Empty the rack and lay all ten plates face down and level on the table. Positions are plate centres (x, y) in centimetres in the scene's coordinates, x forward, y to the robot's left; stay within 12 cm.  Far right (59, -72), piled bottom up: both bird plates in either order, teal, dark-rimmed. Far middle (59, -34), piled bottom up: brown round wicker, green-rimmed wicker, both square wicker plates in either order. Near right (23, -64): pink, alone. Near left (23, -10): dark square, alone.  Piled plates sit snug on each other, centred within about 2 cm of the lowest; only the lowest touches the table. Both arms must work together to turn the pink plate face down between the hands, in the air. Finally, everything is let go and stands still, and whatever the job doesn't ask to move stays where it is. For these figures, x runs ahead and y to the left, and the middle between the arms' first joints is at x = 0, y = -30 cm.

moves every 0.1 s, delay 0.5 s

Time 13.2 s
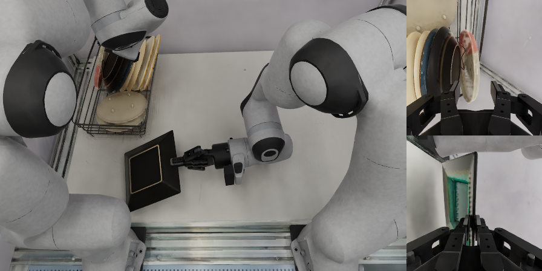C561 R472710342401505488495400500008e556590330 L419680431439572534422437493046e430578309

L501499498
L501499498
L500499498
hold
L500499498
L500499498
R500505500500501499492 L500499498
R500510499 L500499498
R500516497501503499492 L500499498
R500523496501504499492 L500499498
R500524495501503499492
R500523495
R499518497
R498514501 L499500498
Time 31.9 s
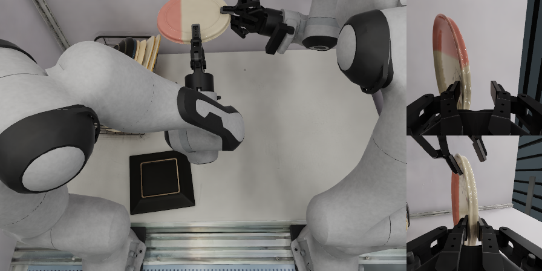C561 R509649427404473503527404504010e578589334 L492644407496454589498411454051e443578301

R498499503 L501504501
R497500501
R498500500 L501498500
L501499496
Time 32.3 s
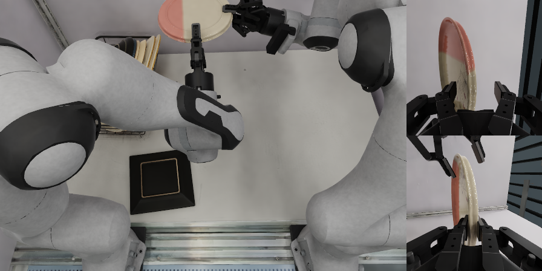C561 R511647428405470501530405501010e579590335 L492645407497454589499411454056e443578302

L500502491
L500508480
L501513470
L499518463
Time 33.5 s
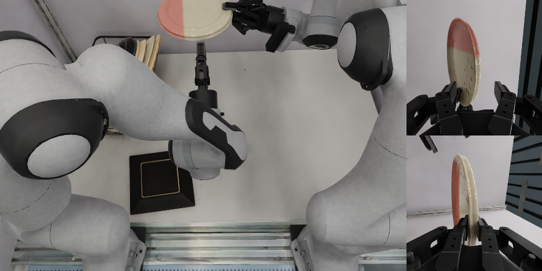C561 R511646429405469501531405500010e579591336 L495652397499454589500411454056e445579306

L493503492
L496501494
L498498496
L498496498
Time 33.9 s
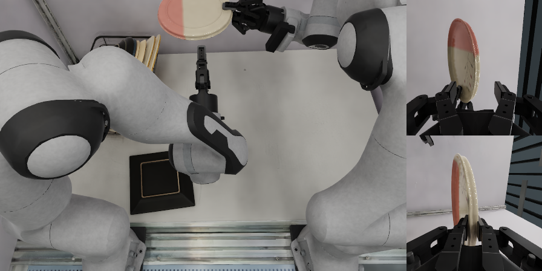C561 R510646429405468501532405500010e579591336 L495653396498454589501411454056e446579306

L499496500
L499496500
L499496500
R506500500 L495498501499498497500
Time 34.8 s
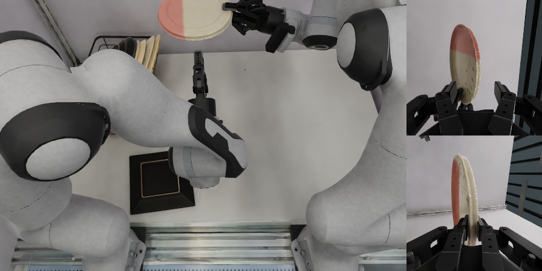C561 R511647429405469501531405500010e579591336 L493654394496455589499411455056e446579305

R567550452504477494490 L473513515480483475500
R561556447505475493490 L471513516480482475500
R556559446505473493490 L468514518480482475500
R553560446506472492490 L466515519480482475500
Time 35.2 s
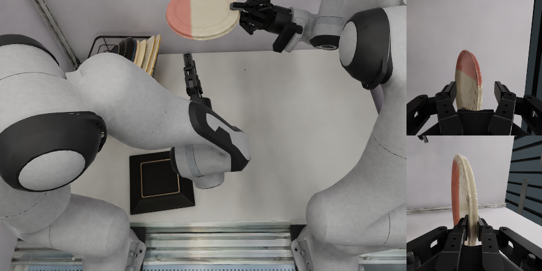C561 R518648429405470502530405500010e581591337 L485658394482464592492408463056e446578301

R554558445506471492490 L466516519480482475505
R556557445505471492490 L466517518479482476505
R558556445505471493490 L467516518478482477506
R560555444504471493490 L468516518478483477500
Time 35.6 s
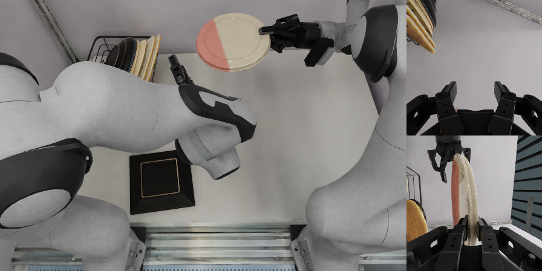C561 R538660414404478483522402501010e587594340 L476663396459490590474406478056e443577291

R561555444504471493490 L468515519478484477500
R562555443503471493490 L468515519479484477500
R562554444503472493490 L467516519479485476500
R561555445504473492490 L467516519479485476500
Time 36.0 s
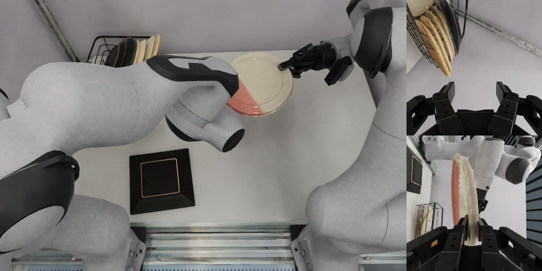C561 R555679394411492455510401498010e591601346 L463670399441525577449415488061e439576284

R553554454503477493490 L466516519479485476500
R545552460502481495490 L466516519479485477500
R530547472500487497490 L466518520480485477500
R521544481499491499490 L467521522480486476500
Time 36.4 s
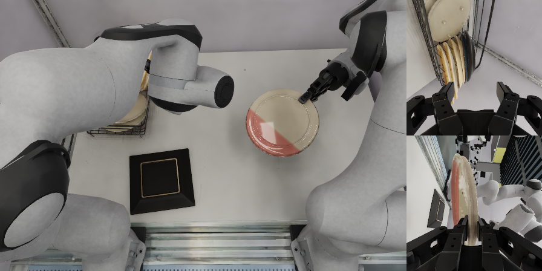C561 R569693378425501434503400495010e593605350 L454675401437551559433427492062e436575283

R514537489499493500490 L467525524479486476506
R512530492498494500490 L466527527479486475506
R512523495498494501490 L464528528479485476507
R511517497499494501490 L462528527478485477500
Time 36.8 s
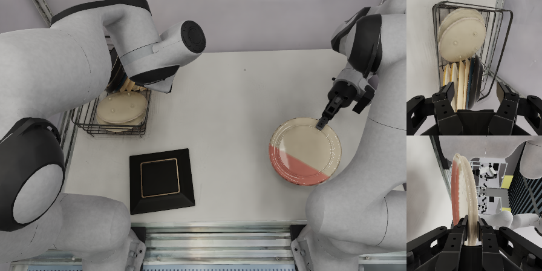C561 R582708366439510421497401490010e593609353 L443679402445576533417445490062e434575286

R512514499501494500514 L461529525477485477500
R512513500502494498506 L461531524477485477500
R512513500504494497512 L467539520482489482500
R512515500506494495500 L473547515488494488500
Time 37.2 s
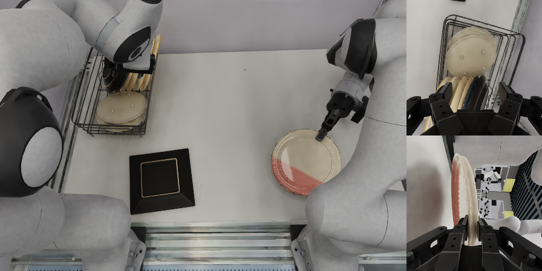C561 R583717362441510420496401490010e593614355 L435684403465593509408467482068e431575292

R512517500509494493511 L483544511492498493500
R512518499510494492505 L490536507495501496500
R512517496511495492511 L492523509498503498500
R512516494511495491506 L491513511500504499500
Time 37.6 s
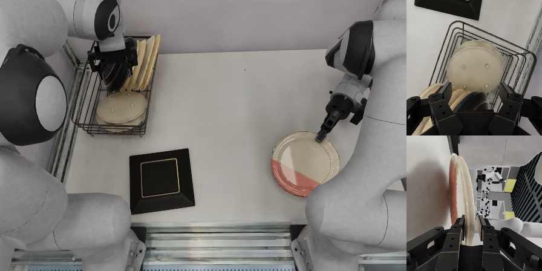C561 R584720363441511420496401489018e594615356 L426690405490598485406485468069e428577305

R512516492512495491512 L490508512501504499500
R512516491512495491506 L490507512501504499500
R511515491511495491511 L490507512501503499500
R510515490511495491506 L490508511501503499500
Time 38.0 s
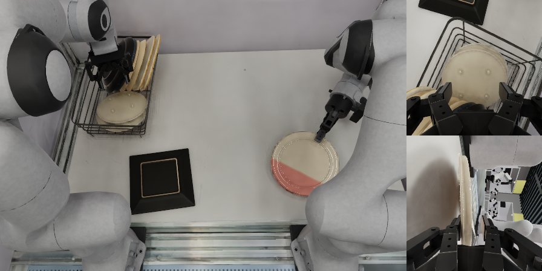C561 R584725365443522421490402480028e593614356 L423701405499597475408489463069e426580316

R510515490509495492508 L491508510
R510515491508495493500 L492508508
R509513492506495495500 L494506505
R510512493504495497500 L497503503
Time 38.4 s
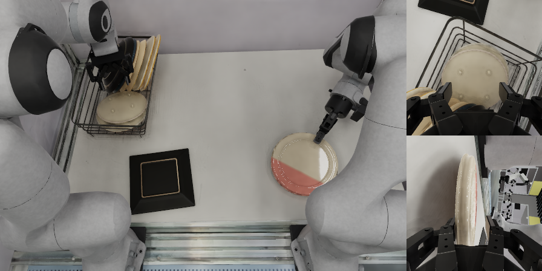C561 R585729365445535424482406470041e591609353 L423701406499597476407490464069e426581317

R512509496502495498500
R514507500502495498500 L501498500
R517506505501495498500 L501497499
R520506510501495498500 L501497498
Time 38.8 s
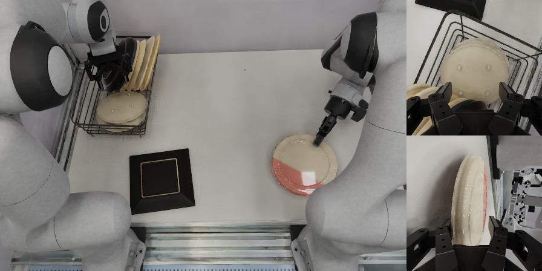C561 R585732365447543427477410463048e589606351 L421702408499597476407491466069e425581318

R522506514501495498500 L501498497
R524506517501495499500 L501498497
R525507517500495499500 L501498497
R526508516498495499500 L501498497
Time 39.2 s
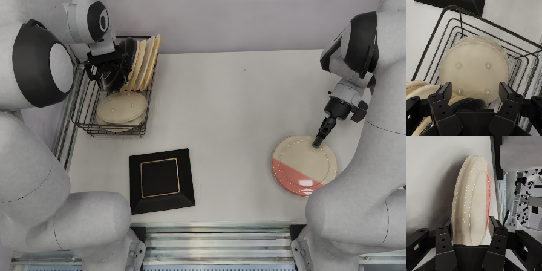C561 R585733365448545428476411462048e589605350 L420703409499597476406491466069e425582320

R526509514498495500500 L501498497
R525510512497495500500 L501498497
R522510507497495500500 L501498497
R519510503498495500500 L500498497
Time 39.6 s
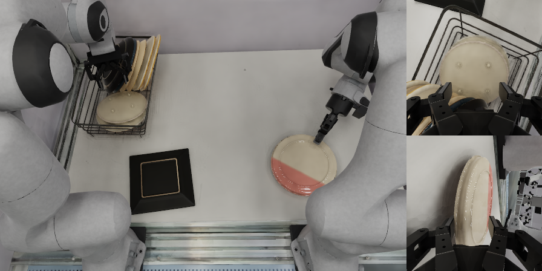C561 R587733369448548429475412459048e589606351 L420703409499597476406491466069e425582320

R517511500498495499500 L500498497
R515511499498495499500 L499498497
R515511498498495499500 L499499497
R515511498498495499500 L499500496
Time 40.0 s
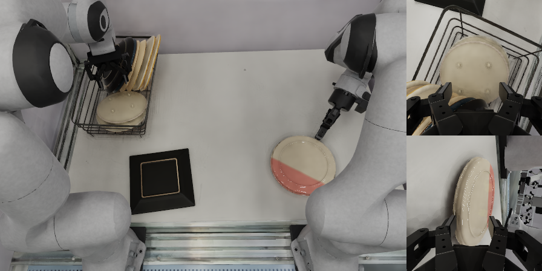C561 R590732373448548429475412459048e590608352 L420703409499597476406491466069e425582320

R512510499498496500500 L499500497
R508508500 L499500498
R503505501
hold
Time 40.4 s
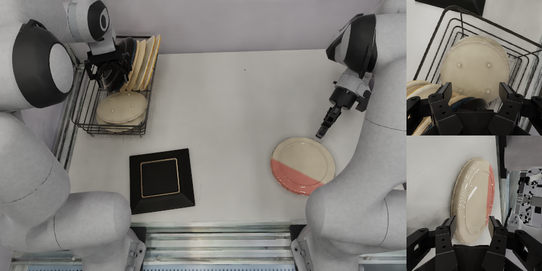C561 R591732374449548429475412459048e591609353 L420703409499597477406491466069e425582319

R498498501
R498496501
R499497500
R499497499
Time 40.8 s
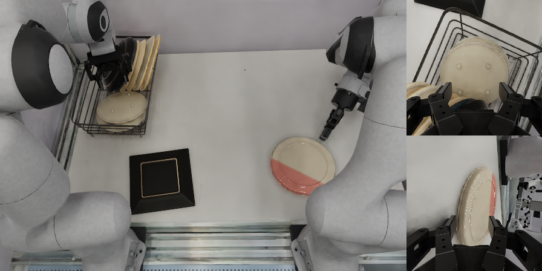C561 R595735373451546426476411460048e592612354 L420703408499597476406491466069e425582319

R500497498
R500497498
R500497498
R499497498
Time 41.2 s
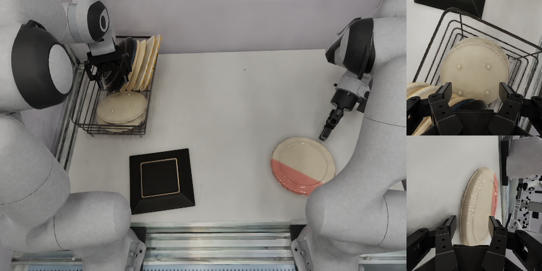C561 R594736374451546426477411460048e592613355 L420703408499597476406491466069e425582319

R499497498
R499498498
R499499497
R499500498
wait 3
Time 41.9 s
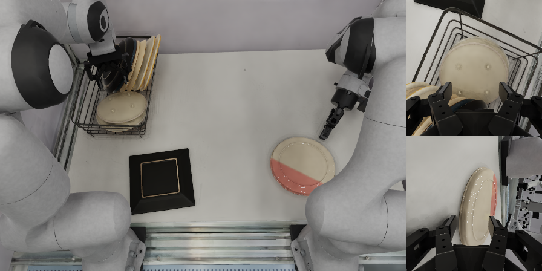C561 R594735374451546426477411460048e592612355 L420703408499597476406490466069e425582319

hold
hold
L498504497499500500495
L495508494498499501495
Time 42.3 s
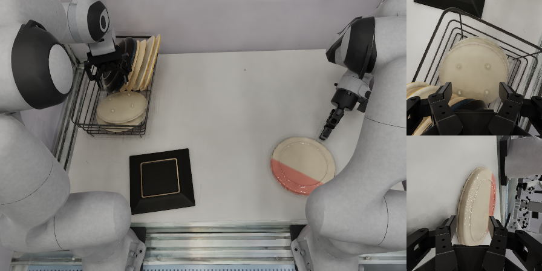C561 R594735373451546426477411460048e592612354 L420703408499597476406490466069e425582319

L489518487497497501480
L485528480495496502485
L485536477495496501475
L487541479496496501489
L492542486498497500487
L496541492
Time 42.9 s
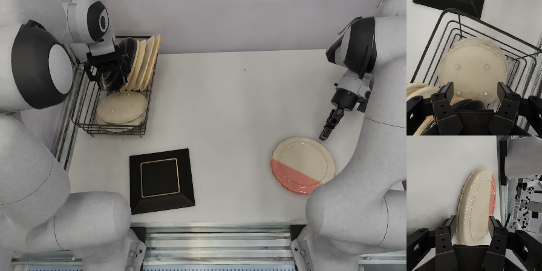C561 R594735373451546426477411460048e592612354 L419703407498597475407489465064e425582319

L498536496
L499531499
L499525501
L499521502
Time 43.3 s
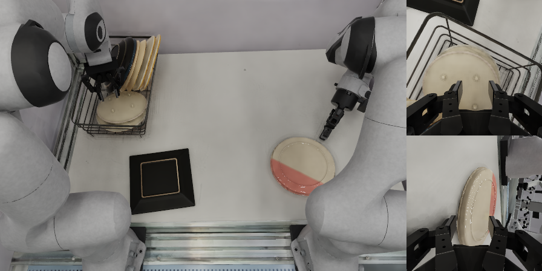C561 R594735373451546426477411460048e592612354 L415710400498595470408486463039e424582320

L499518502
L498517502
L498515502
L498514503
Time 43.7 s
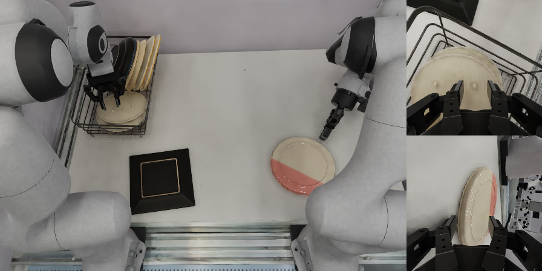C561 R594735373451546426477411460048e592612354 L415718397498595468409486462036e424583323

L498513503502500500464
L499513504502500500464
L499513504502500500465
L499513503501500500480
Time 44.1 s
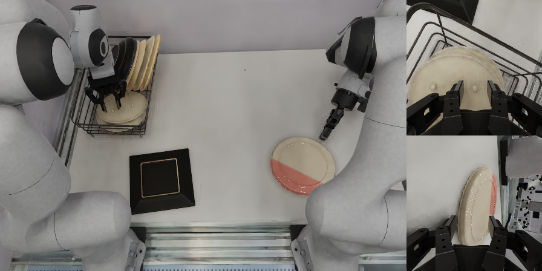C561 R594735373451546426477411460048e592612354 L415719397498595469409486462036e424584324

L499511502501500500495
L499508502
L500506502
L500506502
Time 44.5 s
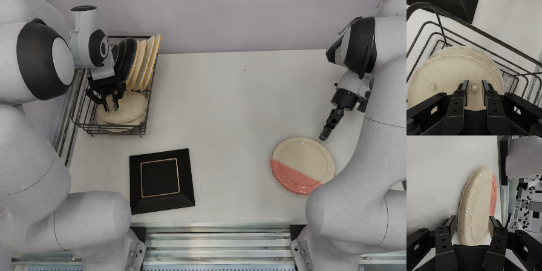C561 R594735373451546426477411460048e592612354 L415720397498595469409486462005e423584324

L500505502
L500505502
L500505502
L501505502
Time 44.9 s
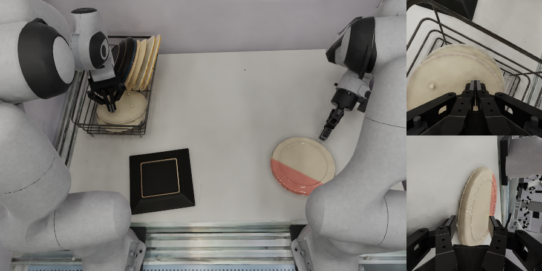C561 R594735373451546426477411460048e592612354 L414721397498595470409486462001e423584325

L501505502
L501505502
L501505502
L501505502
L501505502
L501505502
L501505502
L501505502
L501502503500500500540
L501499504500500500540
L501495505500500500540
L501492506500500500530
L501491506500500500518
L501491506500500500506
L501492505
L502492504
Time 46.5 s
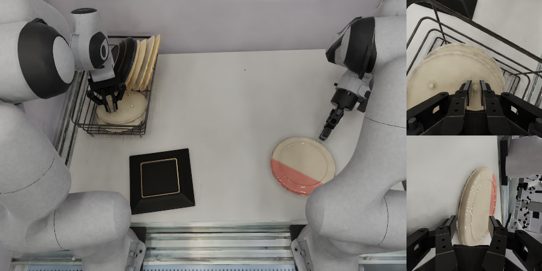C561 R594735373451546426477411460048e592612354 L414721397498595470409486462020e423584325

L502492503
L502493502
L502494500
L501496499
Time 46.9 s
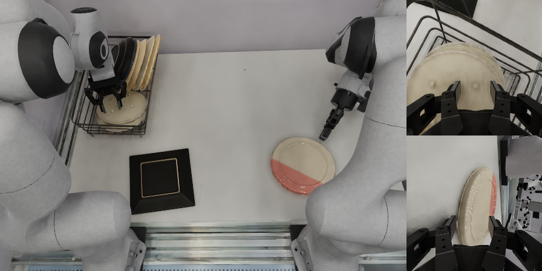C561 R594735373451546426477411460048e592612354 L414721398498595470409486462044e423584325

L500497498
L500498498
L500499498
hold
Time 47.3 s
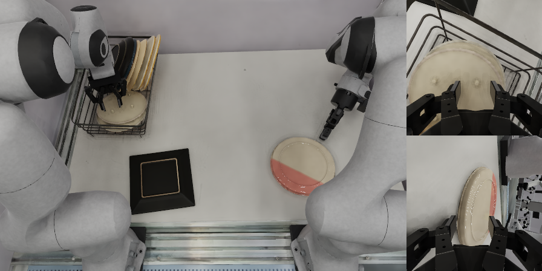C561 R594735373451546426477411460048e592612354 L414720399498596471409486462044e423584325

hold
hold
L500501498501500499494
L500503497502500499494
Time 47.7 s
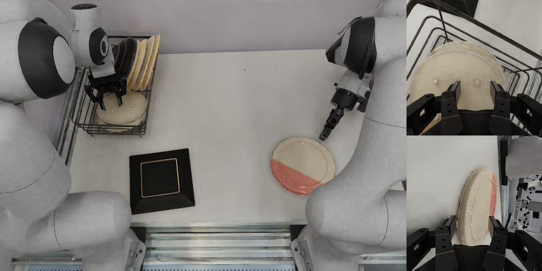C561 R594735373451546426477411460048e592612354 L415719399498595470409486462044e423584325

L499506495502500499487
L499510494503500499492
L500511494503500499492
L501512495504500499500
L501510496503501499500
L501509497503501499500
